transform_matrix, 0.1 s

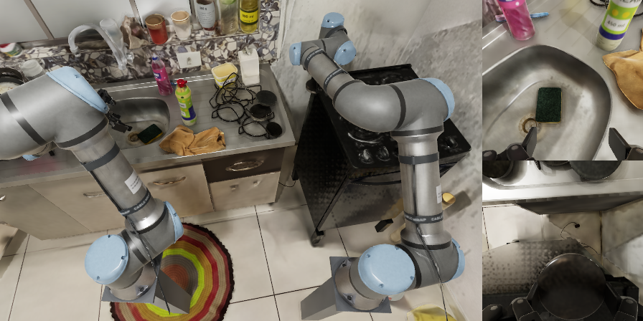R 812 -292 254, 0 0 -100, 99 15 0, 78. L 598 527 226, 40 -37 -84, -68 -73 0, 87. Camera -176 -10 1159, 54 3 -84, 4 -100 -2
right matrix: -0.148 0.989 0.002 0.812 0.989 0.148 0.001 -0.292 0.000 0.002 -1.000 0.254; gripper: 0.078
left matrix: 0.611 -0.683 0.399 0.598 -0.575 -0.730 -0.369 0.527 0.543 -0.004 -0.839 0.226; gripper: 0.087

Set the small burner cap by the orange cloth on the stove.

right matrix: 0.000 1.000 -0.003 0.825 1.000 0.000 0.007 -0.400 0.007 -0.003 -1.000 0.261; gripper: 0.038
left matrix: 0.611 -0.683 0.400 0.598 -0.575 -0.730 -0.368 0.527 0.544 -0.005 -0.839 0.226
